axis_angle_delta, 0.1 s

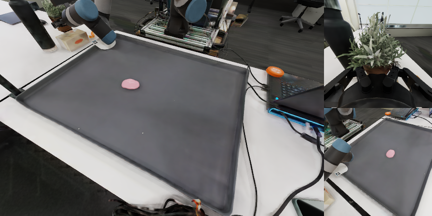R 443 -502 104, -9 -92 -37, -100 9 0, 70. Camera 921 311 408, -55 -24 -80, -43 90 3

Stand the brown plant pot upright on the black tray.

position: -0.1 0.1 2.5; rotation: 0.93 0.38 0.01 0.2; gripper: 3.0
